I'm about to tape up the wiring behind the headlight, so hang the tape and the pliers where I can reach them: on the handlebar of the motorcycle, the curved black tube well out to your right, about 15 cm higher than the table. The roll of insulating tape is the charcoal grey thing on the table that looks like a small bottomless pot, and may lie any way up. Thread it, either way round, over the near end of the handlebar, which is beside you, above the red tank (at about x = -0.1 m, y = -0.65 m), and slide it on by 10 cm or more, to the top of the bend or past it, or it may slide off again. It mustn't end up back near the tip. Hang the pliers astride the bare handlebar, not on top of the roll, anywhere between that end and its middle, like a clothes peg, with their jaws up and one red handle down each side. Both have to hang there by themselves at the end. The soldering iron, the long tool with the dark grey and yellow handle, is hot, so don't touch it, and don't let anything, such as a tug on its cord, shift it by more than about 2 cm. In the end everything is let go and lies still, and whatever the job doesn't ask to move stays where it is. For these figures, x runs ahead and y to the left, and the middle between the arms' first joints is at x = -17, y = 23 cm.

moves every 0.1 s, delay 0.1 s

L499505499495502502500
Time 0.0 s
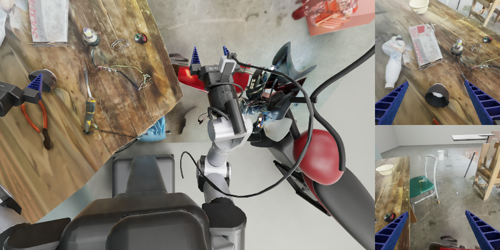C603 R552656309487527595599502512104e566678196 L415658283520560578596503473103e388658186

L499511499490505503500
L497518499484508505500
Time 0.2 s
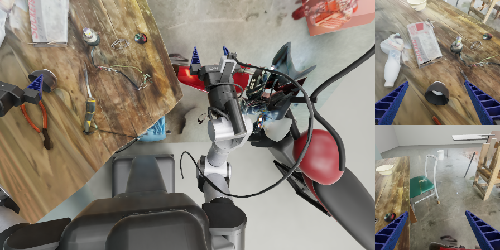C603 R552656309487527595599502512104e566678196 L415660282520564574596503471103e387656187

L496523498479509507500e483460521
L495523498479509508500e484455523
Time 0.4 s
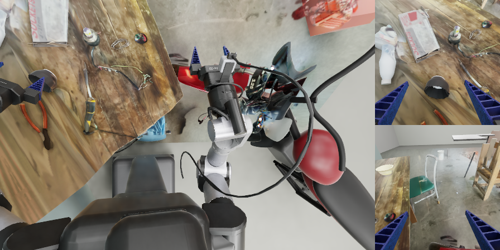C603 R552656309487527595599502512104e566678196 L415664282522574564593503464103e384650191

L494523498480509508500
L496519498484507505500
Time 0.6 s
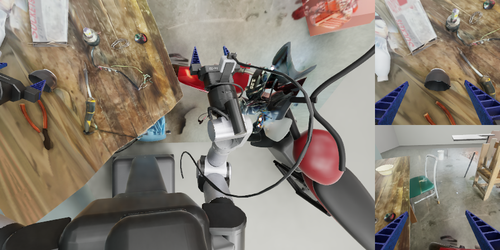C603 R552656309487527595599502512104e566678196 L413670281521586547589502455103e382641197

L497512499488505504500e498476515
L498506499494502502500e496481506
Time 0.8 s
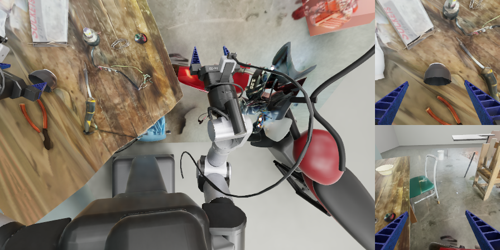C603 R552656309487527595599502512104e566678196 L413673280521590538587500451103e381636201

L497501501
hold
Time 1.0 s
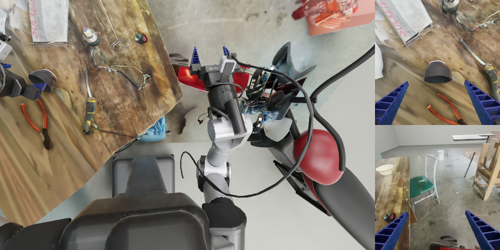C603 R552656309487527595599502512104e566678196 L413673280520591537587500451103e381634201

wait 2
L501512500
L501523500
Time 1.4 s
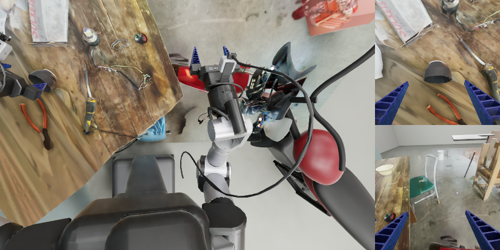C603 R552656309487527595599502512104e566678196 L413674281520591537588500452103e381635201

L502532498
L502535498e499510490
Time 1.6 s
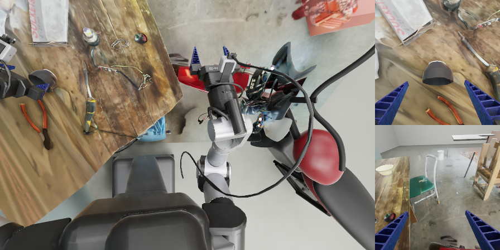C603 R552656309487527595599502512104e566678196 L413680281520591537588500452103e381637199

L502535498e499510490
L500533498
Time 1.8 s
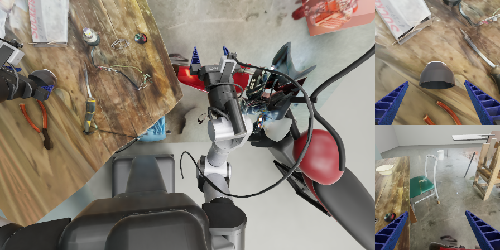C603 R552656309487527595599502512104e566678196 L413688281520591537588500452103e381640198

L501529498
L500525498
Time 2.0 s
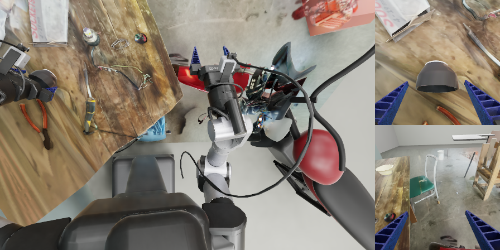C603 R552656309487527595599502512104e566678196 L413692281520591537588500452103e381641197

L500513499500499500460
L500504499500499500460
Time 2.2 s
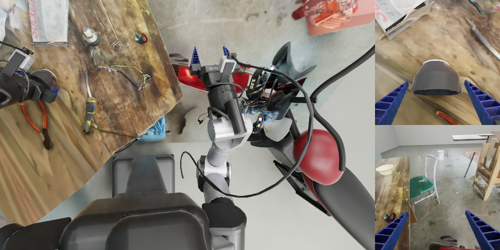C603 R552656309487527595599502512104e566678196 L413697280520591537588500452096e382643196

L501500500500500500472
L501500501500501500481
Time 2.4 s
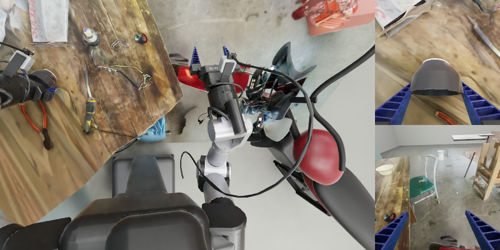C603 R552656309487527595599502512104e566678196 L413697280520591537588500453081e382644195

L501500501500501500481
L501500500500500500481
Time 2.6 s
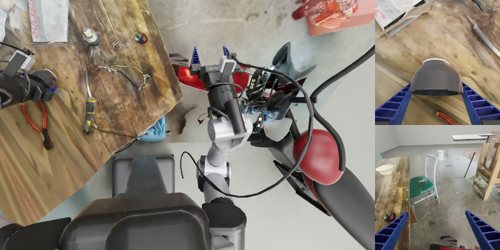C603 R552656309487527595599502512104e566678196 L413697280520591537588500452081e382644195

hold
hold
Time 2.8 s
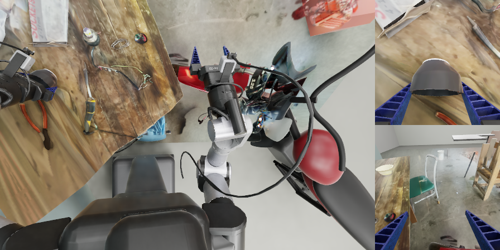C603 R552656309487527595599502512104e566678196 L413697280520591537588500452081e382644196

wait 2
R500499499502498495500 L503489503500501499490
R499498498504496490500 L506477506501501498490
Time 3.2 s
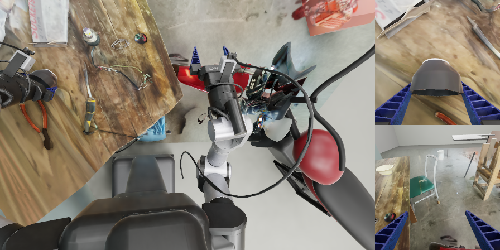C603 R552656309487527596599501513104e566678195 L414697280521591536588499452081e382643196

R498499496505495485500e526496488 L510459513502502497490
R498499495506494482500e530494487 L514448516503502496490
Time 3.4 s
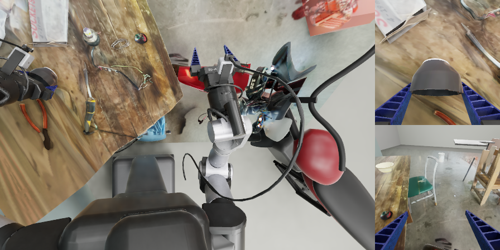C603 R552655309487524596598492516104e569678194 L416691281523590536587498451081e382641198

R498499494506493481500 L527446521505503494490
R498499494506493482500 L539451520505505493490
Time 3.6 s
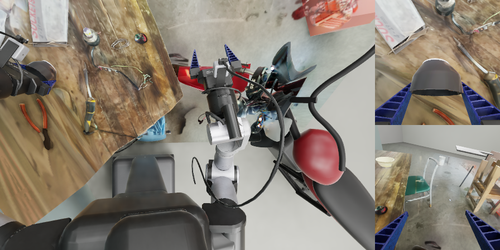C603 R552655307485521597594474520104e576676190 L421678286528588539585496448081e384638204

R497498494506493481500 L554464519506506491490
R497499494506493481500 L561476518507506490490
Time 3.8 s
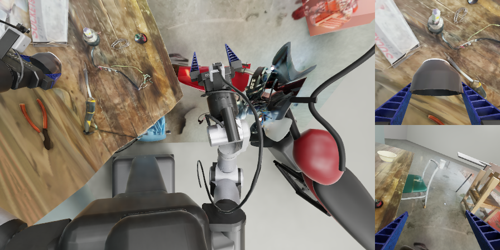C603 R551654306483519597589460524104e580675188 L432669290535584541583493445081e387637209

R498498495506493482500 L565486515507507490490
R499499495506493482500 L566488515507507490490
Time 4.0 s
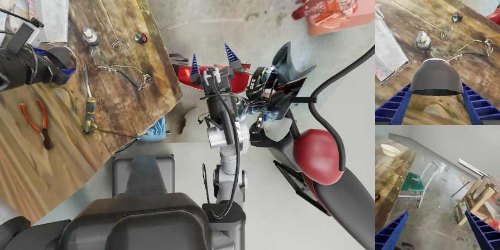C603 R551653305480517597581447526104e585673186 L445667294543579543579490440081e391639214

R498499495506493482500 L567490514506507490490
R497500494506493482500 L567489514507507490490
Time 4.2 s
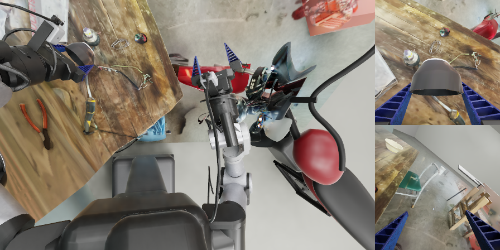C603 R551653305477515596572436527104e589671184 L459665296551574544575487435081e396642218

R497499494506493481500 L566490515507507490490
R498499495506493481500 L566491514506507490490
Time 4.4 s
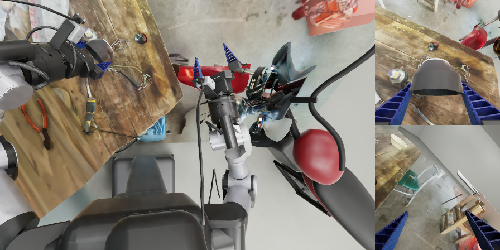C603 R550652303474513596560425527104e593669182 L473663300558567545571485431081e403644222

R498498495506493482500 L566491514506506490490
R499499495506493482500 L565490514507506490490
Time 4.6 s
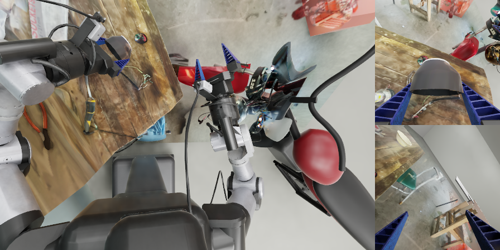C603 R550651302471512595548416526104e597665180 L487661303565561546566484427081e410647225

R499499495506493481500 L565490514507507490490
R499500495506494481500 L565491515506507490490
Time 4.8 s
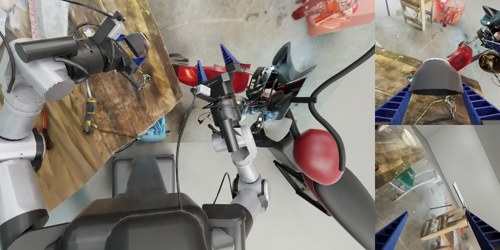C603 R549651301468512594535409523104e601662179 L501658306572553545561483423081e418648228

R499500495506494481500 L565492515506506490490
R498500495506493482500 L565492515506506490490
